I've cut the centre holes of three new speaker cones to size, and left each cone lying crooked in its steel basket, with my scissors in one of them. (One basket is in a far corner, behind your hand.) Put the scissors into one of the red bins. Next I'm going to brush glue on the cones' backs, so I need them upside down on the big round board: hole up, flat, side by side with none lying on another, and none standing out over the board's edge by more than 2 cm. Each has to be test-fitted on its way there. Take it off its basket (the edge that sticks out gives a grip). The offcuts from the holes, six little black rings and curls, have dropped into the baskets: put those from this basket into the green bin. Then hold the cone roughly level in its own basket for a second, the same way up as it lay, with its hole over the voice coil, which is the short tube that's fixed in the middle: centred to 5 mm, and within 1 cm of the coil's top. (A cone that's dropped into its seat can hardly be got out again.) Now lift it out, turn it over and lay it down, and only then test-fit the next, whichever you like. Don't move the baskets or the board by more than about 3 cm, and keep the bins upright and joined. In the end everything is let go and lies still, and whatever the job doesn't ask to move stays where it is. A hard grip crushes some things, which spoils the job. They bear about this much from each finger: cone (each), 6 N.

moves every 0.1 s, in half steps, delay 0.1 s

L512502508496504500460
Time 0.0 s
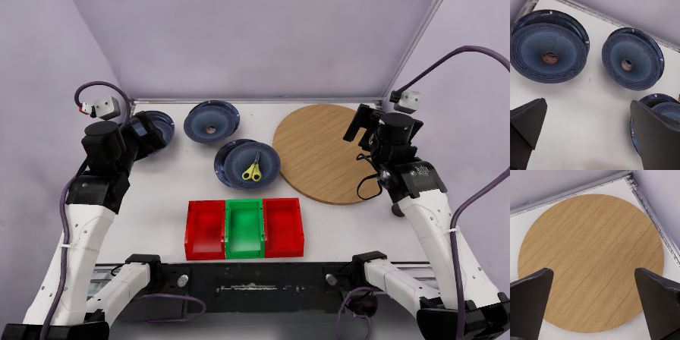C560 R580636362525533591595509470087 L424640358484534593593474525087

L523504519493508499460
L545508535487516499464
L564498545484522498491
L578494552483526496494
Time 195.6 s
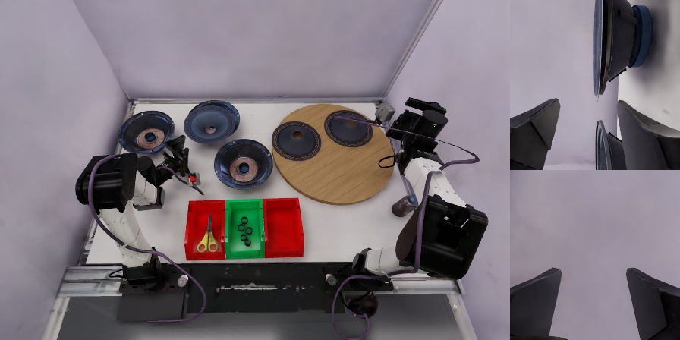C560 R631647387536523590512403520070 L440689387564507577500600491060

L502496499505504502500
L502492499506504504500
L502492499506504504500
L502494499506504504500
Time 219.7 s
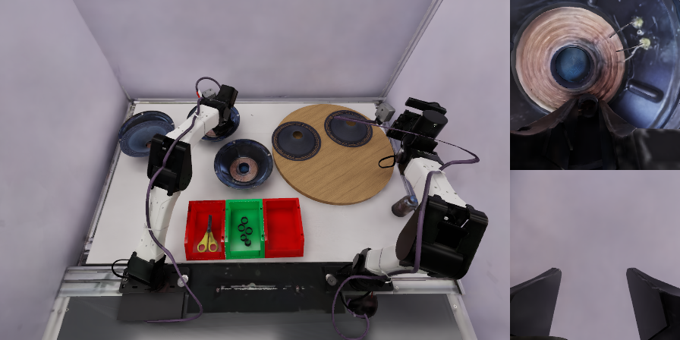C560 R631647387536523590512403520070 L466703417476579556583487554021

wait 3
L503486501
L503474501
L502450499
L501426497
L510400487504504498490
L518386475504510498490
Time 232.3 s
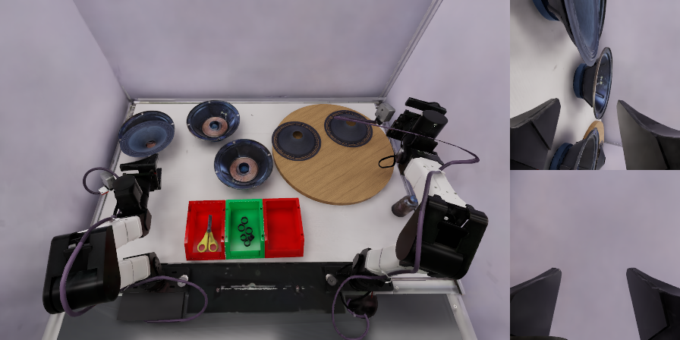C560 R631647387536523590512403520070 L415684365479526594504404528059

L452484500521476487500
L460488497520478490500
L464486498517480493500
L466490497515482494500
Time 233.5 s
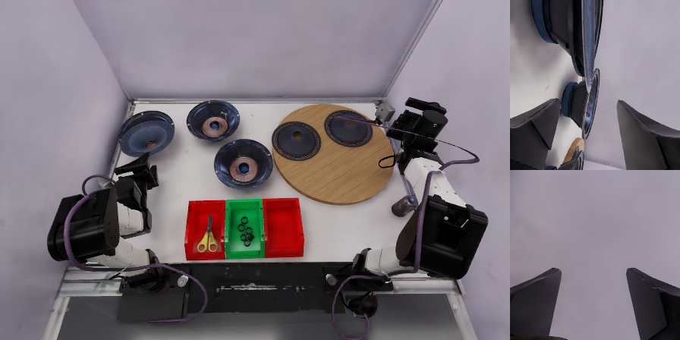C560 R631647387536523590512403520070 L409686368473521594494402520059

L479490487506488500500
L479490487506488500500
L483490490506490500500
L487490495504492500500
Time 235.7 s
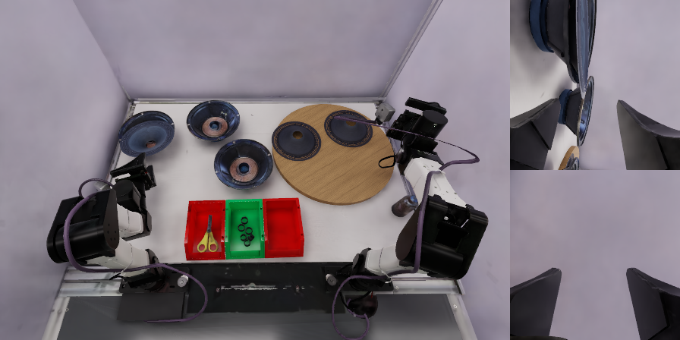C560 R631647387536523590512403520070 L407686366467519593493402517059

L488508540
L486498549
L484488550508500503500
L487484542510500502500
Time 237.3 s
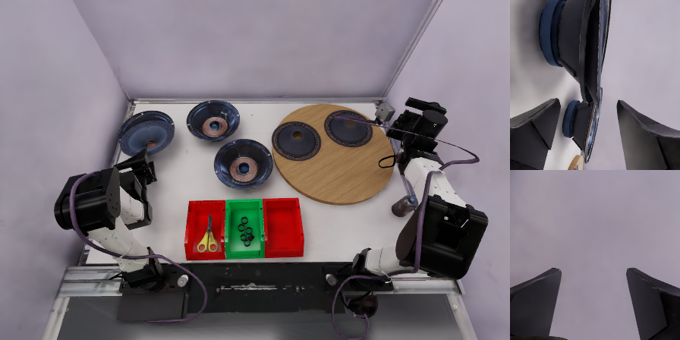C560 R631647387536523590512403520070 L403691376467520592493402519059

L500484515507502501500
L501492508
hold
hold
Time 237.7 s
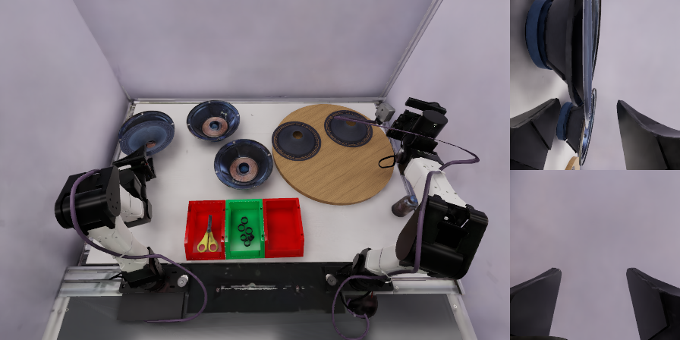C560 R631647387536523590512403520070 L403689377467518593493402516059

hold
hold
L500502500500500500460
L500500500500500500460
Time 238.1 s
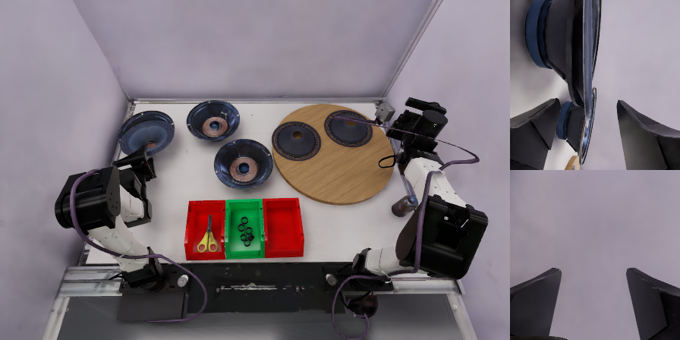C560 R631647387536523590512403520070 L403689377467518593493402516049

L500500500500500500460
L500500500500500500485
L500500500500500500490
hold
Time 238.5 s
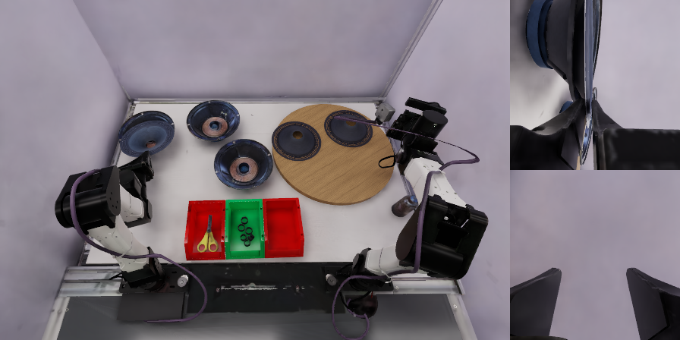C560 R631647387536523590512403520070 L403689377467518593493402516003

hold
hold
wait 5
L500498500500500500512
L500498500500500500512
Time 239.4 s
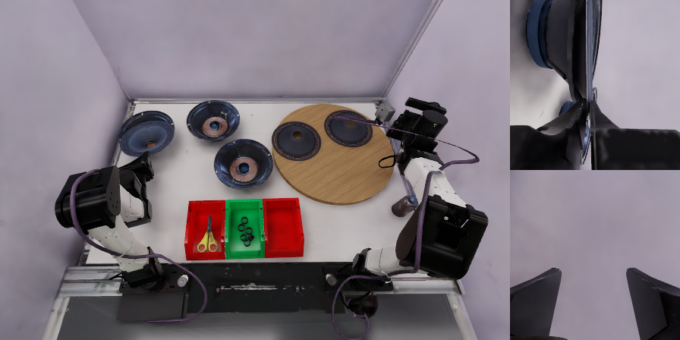C560 R631647387536523590512403520070 L403689377467518593493402516009

L500498500500500500509
hold
hold
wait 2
L500500500500500500492
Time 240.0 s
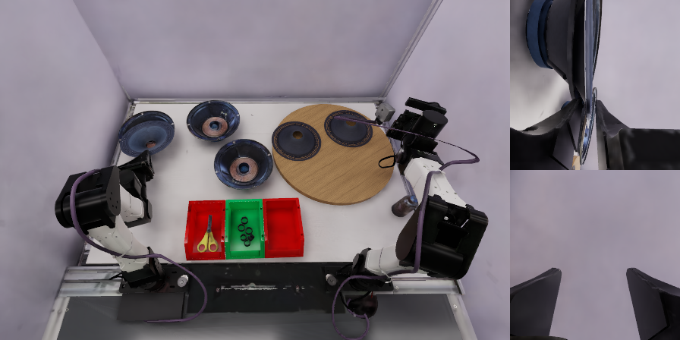C560 R631647387536523590512403520070 L403689377467518593493402516014

L500500500500500500492
L500500500500500500495
hold
hold
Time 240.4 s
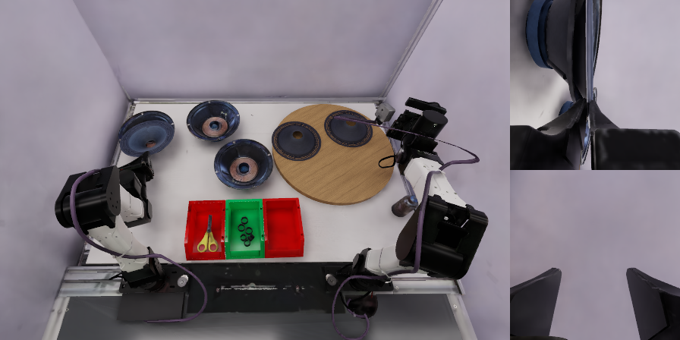C560 R631647387536523590512403520070 L403689377467518593493402516002

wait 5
L500494500
L500488500
L500478500
L500470500
L499460503
L500458500
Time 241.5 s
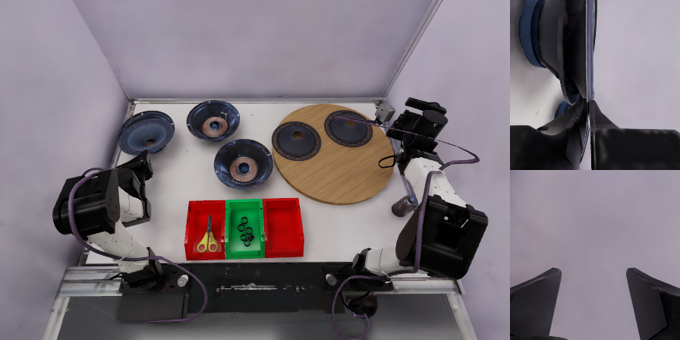C560 R631647387536523590512403520070 L403684377467516593494401515002

L514458512497504499500
L526460521496508500500
L550474537496512500500
L570490549496518500500
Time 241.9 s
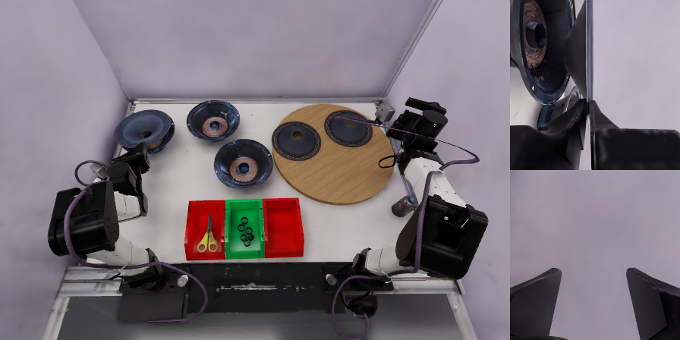C560 R631647387536523590512403520070 L405676380469513594495401512002

L565506542494514500500
L563512541496512500500
L561518542496512502500
L563516543496512502500
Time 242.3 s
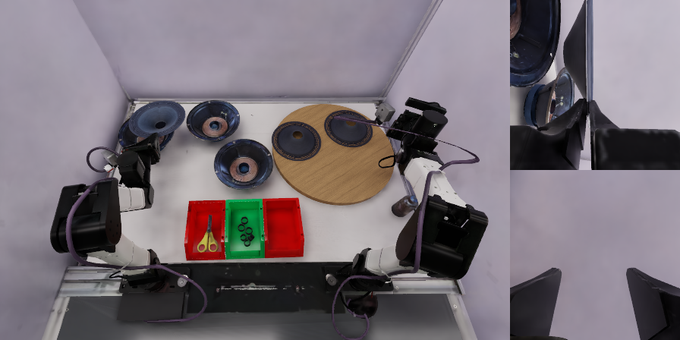C560 R631647387536523590512403520070 L418675388482513597497401513002

L571512544499512503500
L574506543501512502500
L563510537501508502500
L567514535501508502500
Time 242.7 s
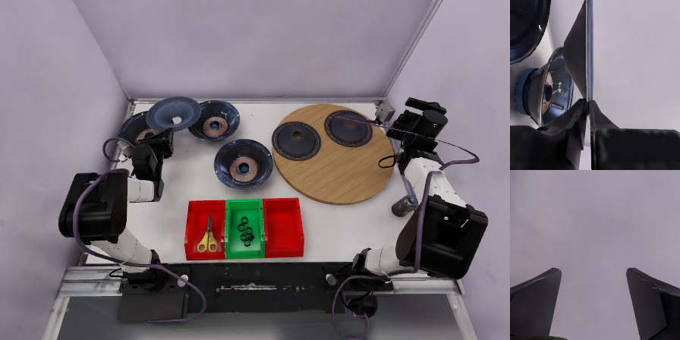C560 R631647387536523590512403520070 L429675394490513599498401513002

L568514532503508501500
L552508526503506503500
L556508524505506502500
L556506524505506502500
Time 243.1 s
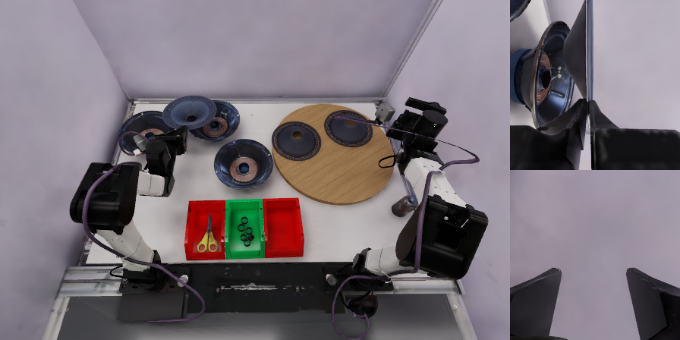C560 R631647387536523590512403520070 L439677397496513599499401513002

L563510526507506501500
L566514522505508502500
L543510515505504502500
L531510511
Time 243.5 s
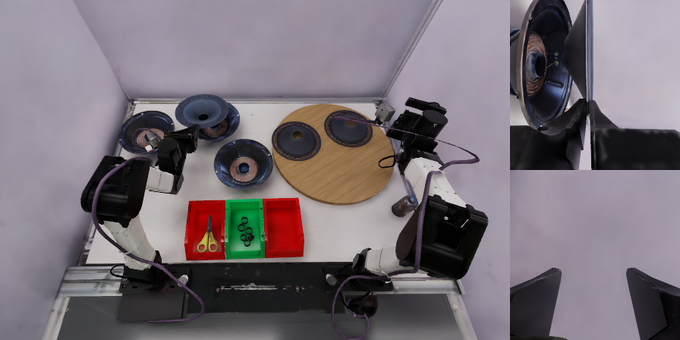C560 R631647387536523590512403520070 L449679400503513599500401513002

L524508510507498501500
L525510509505500502500
L520510507
L513508505
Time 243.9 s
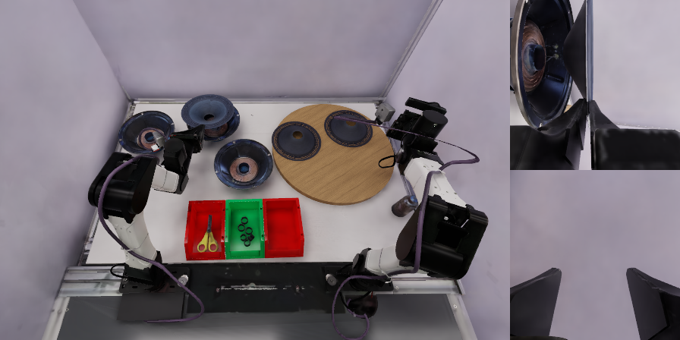C560 R631647387536523590512403520070 L452680401505512599500401512002

L513506505
L516512506504498500500
L515516505
L510518504
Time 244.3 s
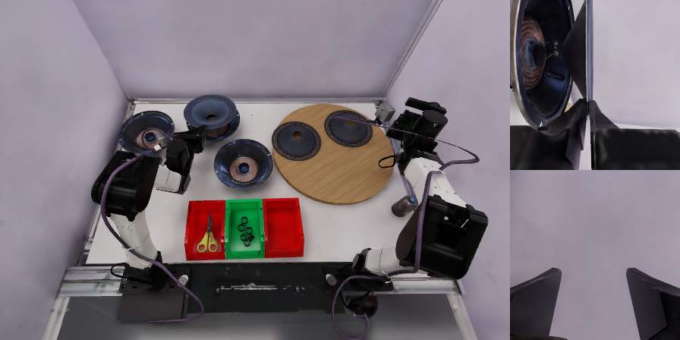C560 R631647387536523590512403520070 L454682402505511599501401511002

L506514504
L505510502
L503506503
L503502503
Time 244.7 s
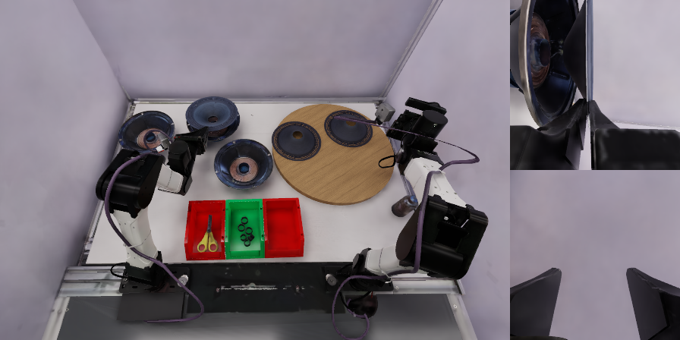C560 R631647387536523590512403520070 L455683402505511599501401511002

hold
L503502503
L503504501
L503504501
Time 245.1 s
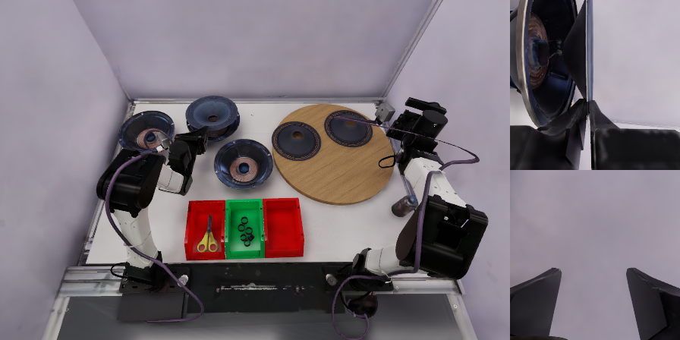C560 R631647387536523590512403520070 L455683402505510599500401510002

hold
hold
hold
hold
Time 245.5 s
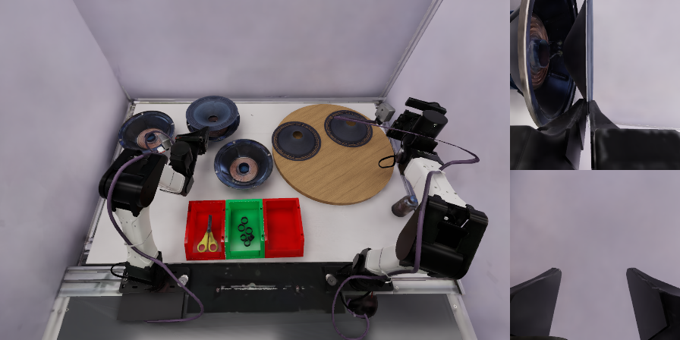C560 R631647387536523590512403520070 L455683402504509599500400509002

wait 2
L500506500
L502510499501502502500
L502518499
L502522499
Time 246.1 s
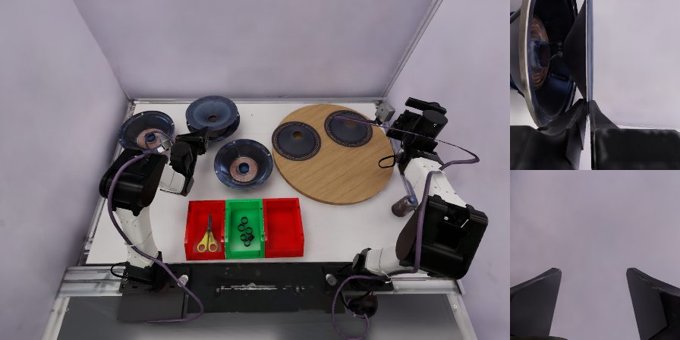C560 R631647387536523590512403520070 L455684402503509600501400509002

L502520499
L502514499
L502512499
L502510499
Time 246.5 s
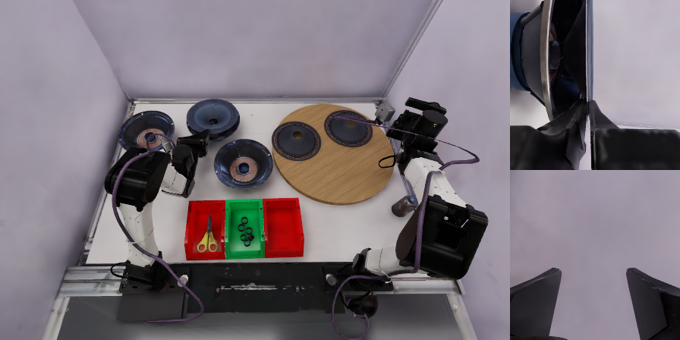C560 R631647387536523590512403520070 L455688402503510599501400510002

L502510499
L502508499
L502506499
L502504499
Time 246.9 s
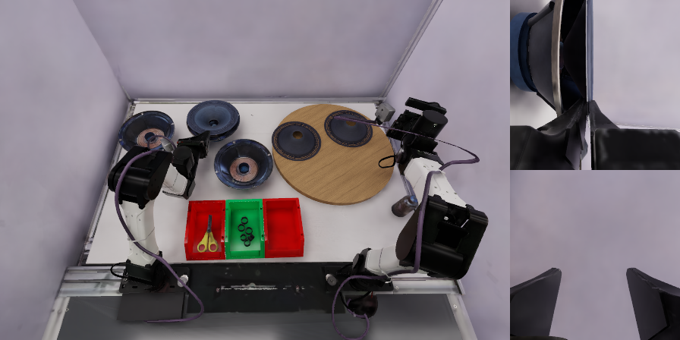C560 R631647387536523590512403520070 L455690402503509600501400509002

L502506499
L502506499
L502504499
L501504497
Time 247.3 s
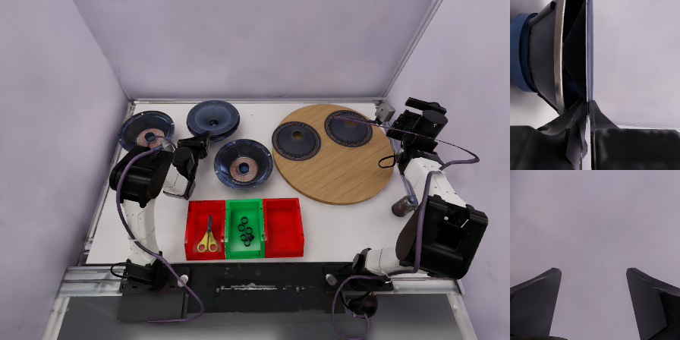C560 R631647387536523590512403520070 L455690402503509600501400509002

hold
hold
hold
hold
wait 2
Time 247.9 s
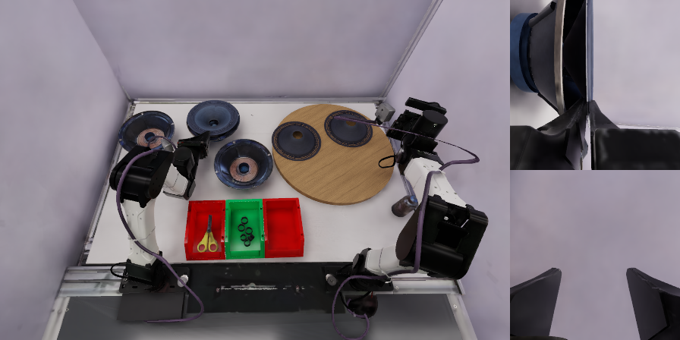C560 R631647387536523590512403520070 L455690402503509600501400508002

hold
hold
hold
hold
